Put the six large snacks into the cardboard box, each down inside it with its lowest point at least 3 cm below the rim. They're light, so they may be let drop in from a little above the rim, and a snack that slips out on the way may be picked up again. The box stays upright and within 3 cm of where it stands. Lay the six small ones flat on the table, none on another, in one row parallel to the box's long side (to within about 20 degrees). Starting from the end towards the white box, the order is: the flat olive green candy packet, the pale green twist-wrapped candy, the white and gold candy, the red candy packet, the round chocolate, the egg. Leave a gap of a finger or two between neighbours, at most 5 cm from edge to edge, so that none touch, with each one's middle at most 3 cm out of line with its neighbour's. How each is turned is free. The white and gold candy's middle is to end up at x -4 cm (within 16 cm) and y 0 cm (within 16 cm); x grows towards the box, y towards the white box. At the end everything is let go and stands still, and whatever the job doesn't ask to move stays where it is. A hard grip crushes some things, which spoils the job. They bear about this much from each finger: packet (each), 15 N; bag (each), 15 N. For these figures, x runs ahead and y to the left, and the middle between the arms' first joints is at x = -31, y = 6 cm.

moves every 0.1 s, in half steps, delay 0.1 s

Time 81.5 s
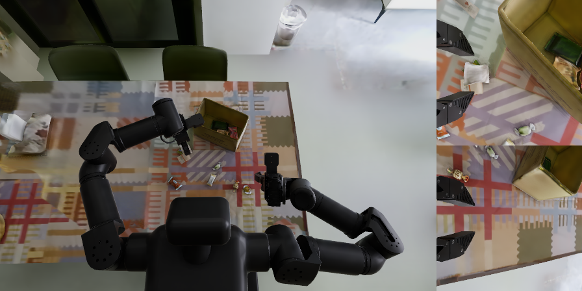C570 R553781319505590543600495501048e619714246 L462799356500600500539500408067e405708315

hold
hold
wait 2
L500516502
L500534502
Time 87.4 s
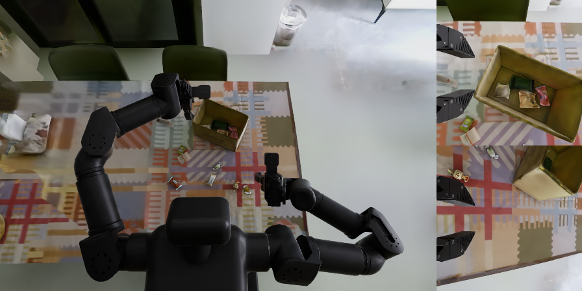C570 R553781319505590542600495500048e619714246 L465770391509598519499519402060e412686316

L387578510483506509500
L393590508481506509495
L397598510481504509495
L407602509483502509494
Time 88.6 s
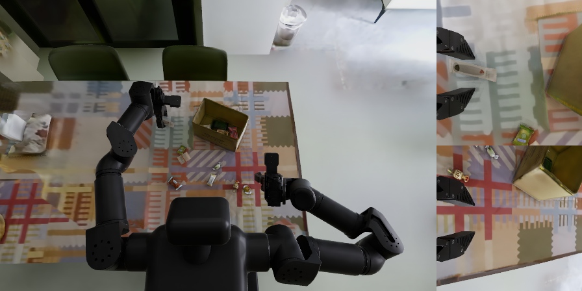C570 R553781319505590542600495500048e619714246 L433806394500600500491500400054e420714317

hold
L496518506
L496540508
L496546500500498500495
L496536494502498500495
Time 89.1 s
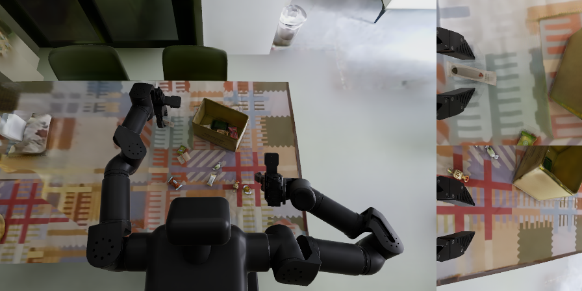C570 R553781319505590542600495500048e619714246 L432811395500600501491501400053e426719316

L498516498502498500491
L502506498500500500491
L502500498500500500491
L502500498500500500491
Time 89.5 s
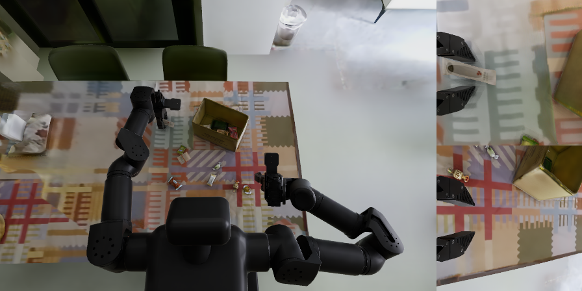C570 R553781319505590542600495500048e619714246 L432813395500600502492502400043e427721316

L500502500500500500491
L500500500500500500491
L500500500500500500491
L500500498500500500491
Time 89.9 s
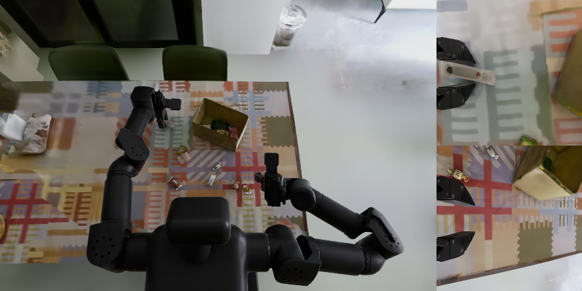C570 R553781319505590542600495500048e619714246 L432813395500600502492502400033e427721316

L500500500500500500491
L498500500500500500491
L498500500500500500491
L500500500500500500491
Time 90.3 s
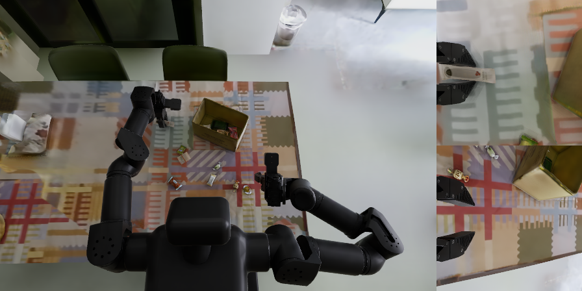C570 R553781319505590542600495500048e619714246 L432813395500600502492502400024e427721316

L500500500500500500491
L500500500500500500491
L500500500500500500495
L500500500500500500495
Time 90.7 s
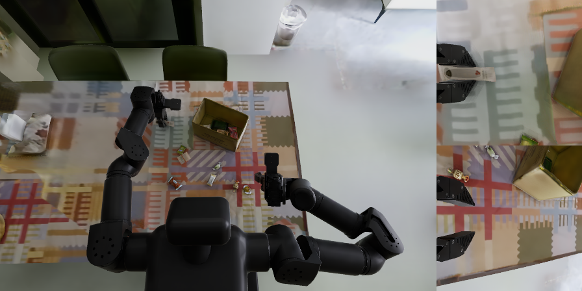C570 R553781319505590542600495500048e619714246 L432813395500600502492502400023e425720316

L500480500500500500495
L500458500500500500506
L508424500e413416507
L522402495
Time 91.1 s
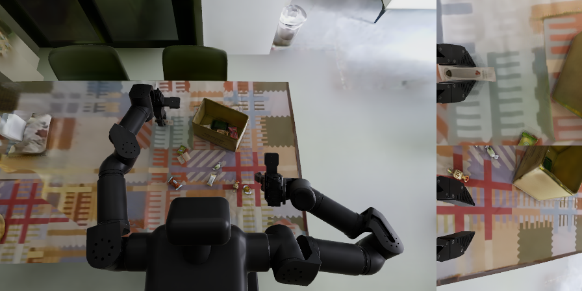C570 R553781319505590542600495500048e619714246 L431806394499600502494502400023e417712316

L554390493506492492500
L569390492511482489500
L581390489511480489500
L589392489511478489500
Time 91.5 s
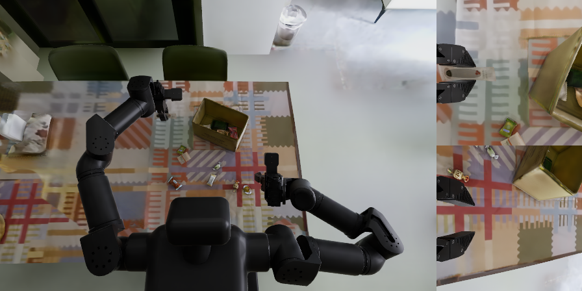C570 R553781319505590542600495500048e619714246 L442785393504600507506507400023e407697316

L599402488511478489500
L605412488511478489500e512476501
L619434483511478489500e530498508
L633454480511478485500
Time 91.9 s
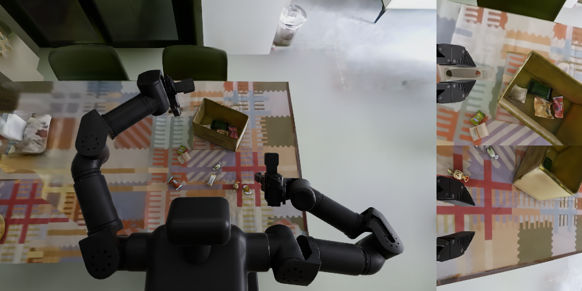C570 R553781319505590542600495500048e619714246 L461768391509598517525514404023e410691316

L638482476511480487500
L638496476511478487500
L632506474507478486500
L624506475505480486500
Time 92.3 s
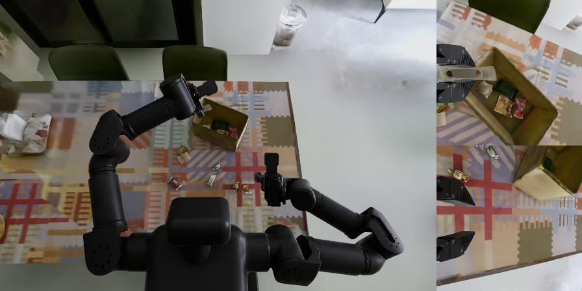C570 R553781319505590542600495500048e619714246 L487766387513595527542520411022e422697318

L591506481503484488500
L565506484501490490500
L528504494500494496500
L510500497
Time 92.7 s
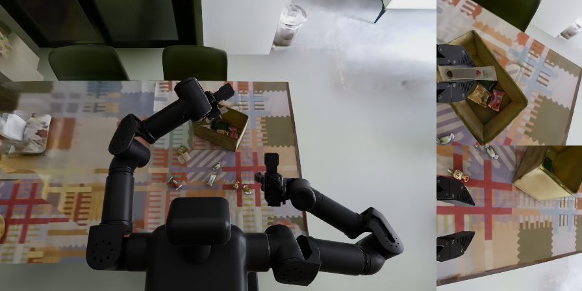C570 R553781319505590542600495500048e619714246 L501767384515594530549519415022e432704319

hold
hold
hold
hold
L500498502500500500540
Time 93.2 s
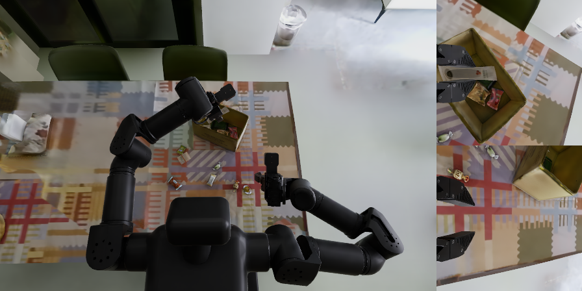C570 R553781319505590542600495500048e619714246 L501767384515594530550519415021e433704319

L502498500500500500540
L485498489498494500536
L465498480494486500518
L423496478490472501507
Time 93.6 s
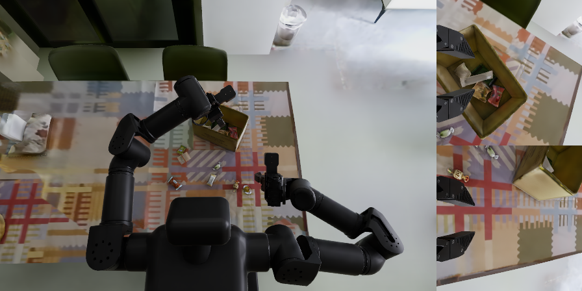C570 R553781319505590542600495500048e619714246 L499767381514595528553517417063e430703319

L404498462486464501500
L385514453482456503500
L373528445478450503500e387502483
L371560440476446503500e377508477
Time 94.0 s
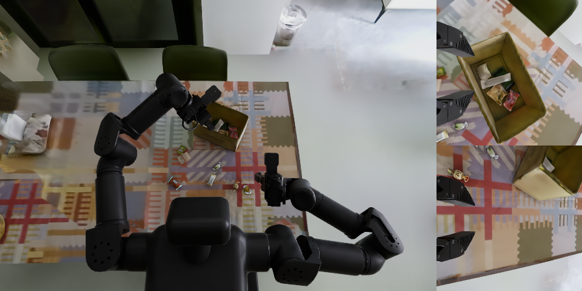C570 R553781319505590542600495500048e619714246 L484768373510597521570509429064e417702317

L365586442476442507500e380520469
L389614449475448509500e416540471
L430620458476458505500
L456614467480464503500
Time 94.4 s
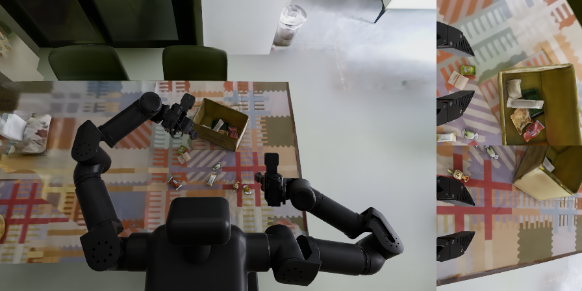C570 R553781319505590542600495500048e619714246 L464787364502600507591501458064e400708313

L459612476484464503500
L477592483490480501500
L487574489496494500500
L496538496
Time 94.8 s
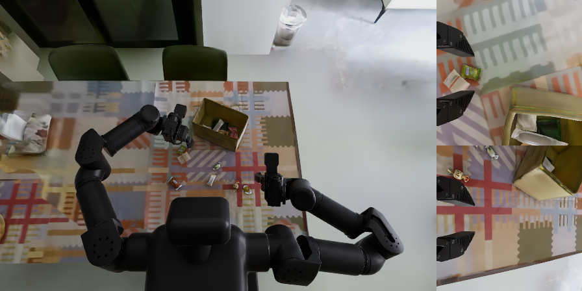C570 R553781319505590542600495500048e619714246 L458805361500600501596501472064e398716311

L500514496
hold
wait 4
L500518500
L502536500
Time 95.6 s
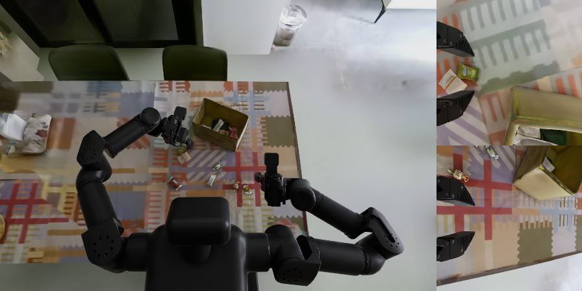C570 R553781319505590542600495500048e619714246 L458808361500600501596500473064e399718310

L500538498
L500530498
L498516500498500500495
L500506498498500500495
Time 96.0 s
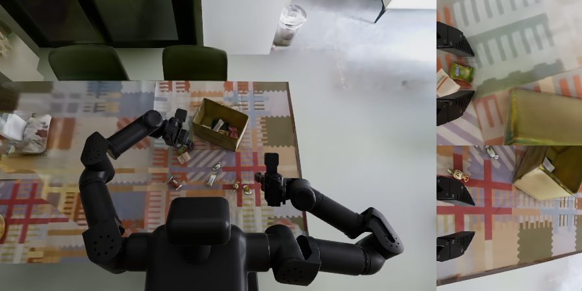C570 R553781319505590542600495500048e619714246 L458814361501600500596499473064e400720310

L498502498500500502491
L498500498500500502491
L500500498500500500491
L498502498500500500491
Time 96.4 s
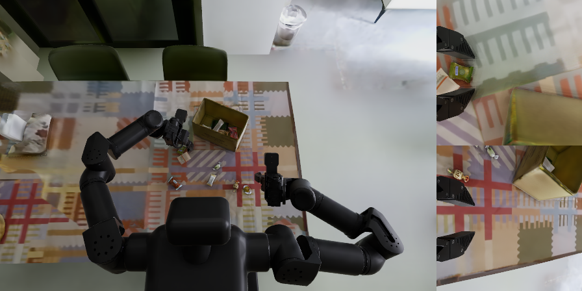C570 R553781319505590542600495500048e619714246 L458814361500600500596500473054e401720310

L500502498500500500491
L498500500500500500491
L498500500500500500491
L500500500500500500491
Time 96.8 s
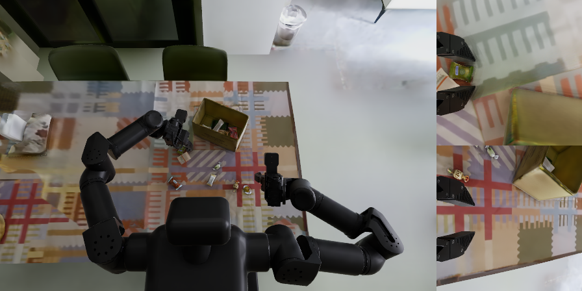C570 R553781319505590542600495500048e619714246 L458814361500600500596500473043e400721310

L500500500500500500491
L500500500500500500491
L500500500500500500491
L500500500500500500491
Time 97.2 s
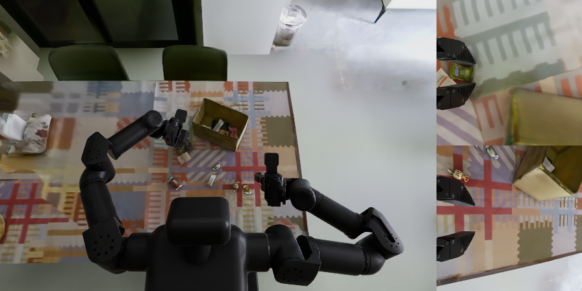C570 R553781319505590542600495500048e619714246 L458814361500600500596500473033e400721310

L500500500500500500491
L500500500500500500491
L500500500500500500495
L500500500500500500495
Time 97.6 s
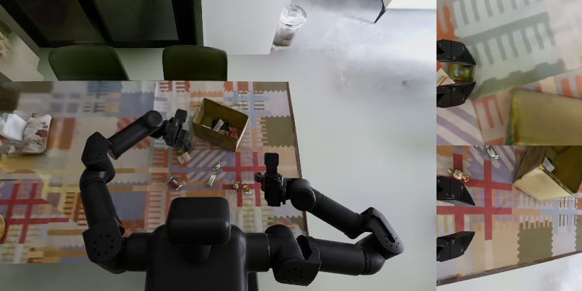C570 R553781319505590542600495500048e619714246 L458814361500600500596500473032e400721310

L500500500500500500495
L500500500500500500506
hold
hold
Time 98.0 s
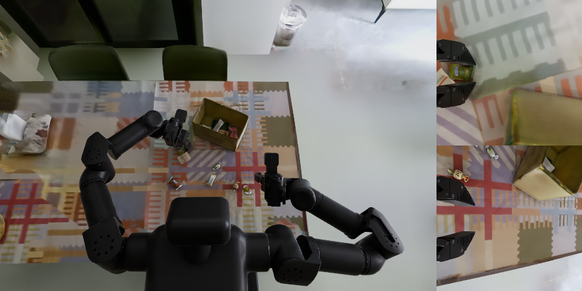C570 R553781319505590542600495500048e619714246 L458814361500600500596500473032e400720310

L502472494
L505444488
L521444449
L539458406
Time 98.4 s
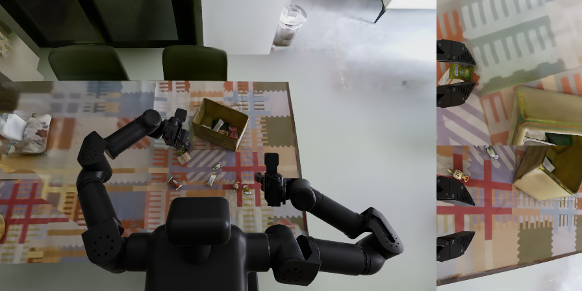C570 R553781319505590542600495500048e619714246 L459806357500600501597501474032e396719308

L552484369
L556498363
L540528396
L526554433
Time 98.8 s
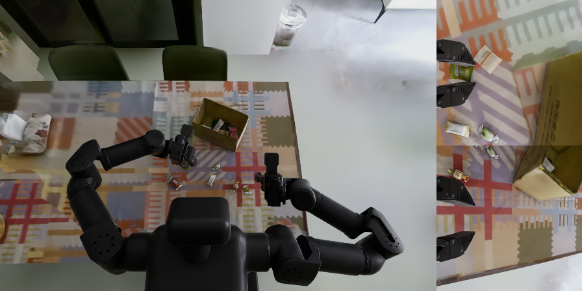C570 R553781319505590542600495500048e619714246 L469806333500600501596500473032e389722303

L508550470
L503534486e506502504
L502514500e506492506
L498504504
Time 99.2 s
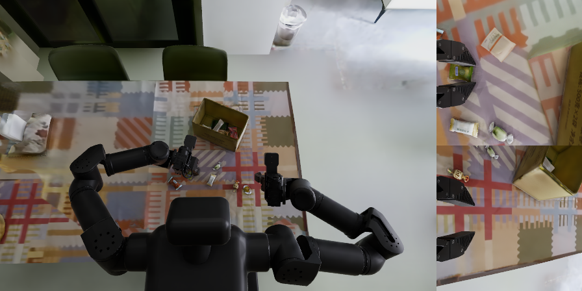C570 R553781319505590542600495500048e619714246 L469813329500600500596500473032e389726302

hold
hold
hold
L500498502500500500514
L500498500500500500513
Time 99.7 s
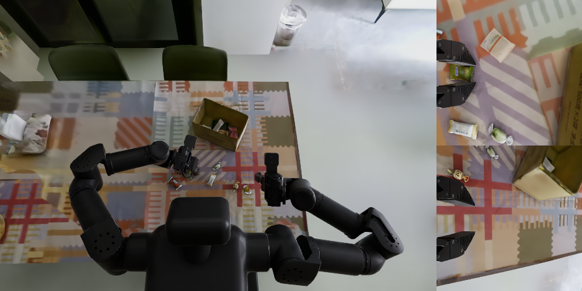C570 R553781319505590542600495500048e619714246 L469813330500600500596500473033e389725303

L500478500500500500510
L500460500
L495446514502508500500
L489444523502516500500e499448518
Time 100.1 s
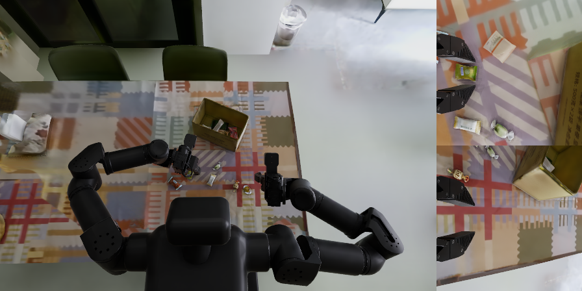C570 R553781319505590542600495500048e619714246 L469807329500600499596500470043e390721304

L482460539502536500507e512446527
L475480547502552502507
L473494549500558502510
L473498549500558502507
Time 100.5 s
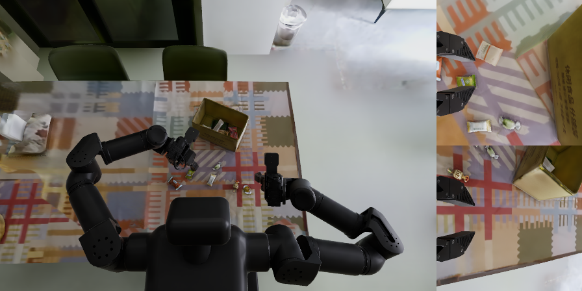C570 R553781319505590542600495500048e619714246 L465802337500600499580499440049e393715308

L475500549502558500510
L479504545500558500507
L488518531498532500505
L493530524498512498500e510490507
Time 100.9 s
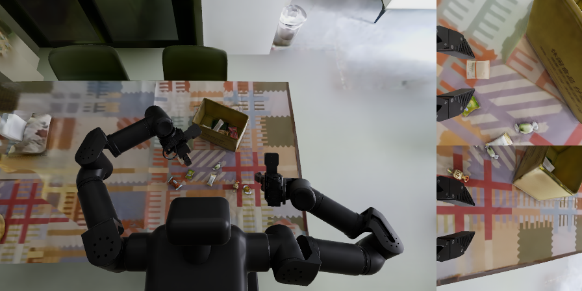C570 R553781319505590542600495500048e619714246 L461804346499600501554501416058e400715312

L494522508e500480504
L488508503
hold
hold
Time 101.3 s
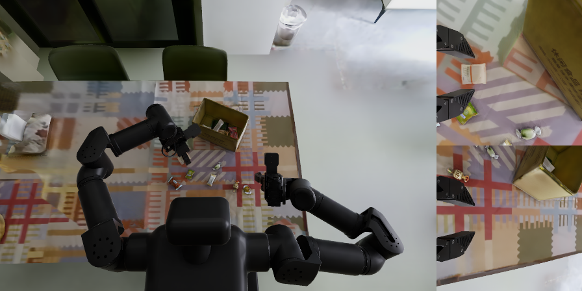C570 R553781319505590542600495500048e619714246 L460807347500600500553500415058e401714312

hold
L498518502
L496536502
L496538496498500502495
L498530494498500502495e508488506
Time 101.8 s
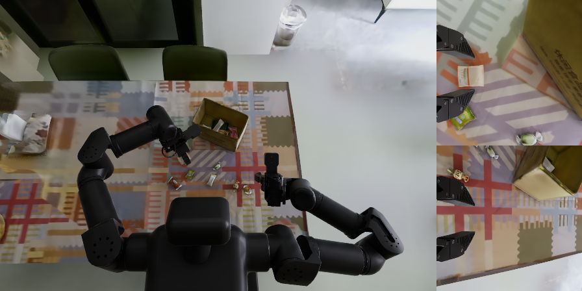C570 R553781319505590542600495500048e619714246 L459812348500600500553500415058e401715312

L502516498500500500495e504482506
L492506502500500502491
L498500500500500500491
L500500500500500500491
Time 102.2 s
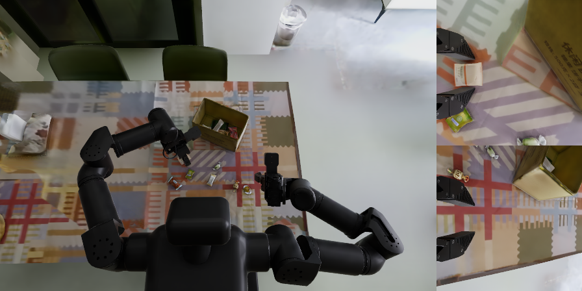C570 R553781319505590542600495500048e619714246 L460814347500600500553500415049e402714312

L500500502500500500491
L500500502500500500491
L500498500500500500491
L500500500500500500491
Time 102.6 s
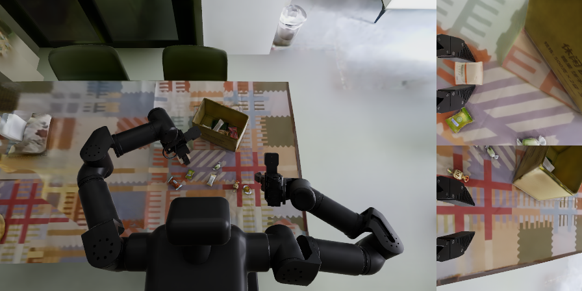C570 R553781319505590542600495500048e619714246 L460814347500600500553500415041e402714312

L500500500500500500491
L500500500500500500495
L500478500500500500495
L500458500500500500495
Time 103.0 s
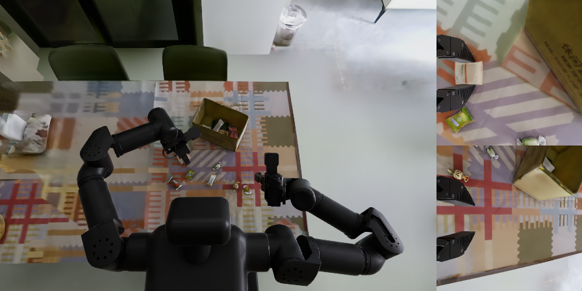C570 R553781319505590542600495500048e619714246 L460813347500600499553500415041e401712313

L502426506502500500506
L504408508e496432508
L517396525506500496500e502420508
L522394541512498497500
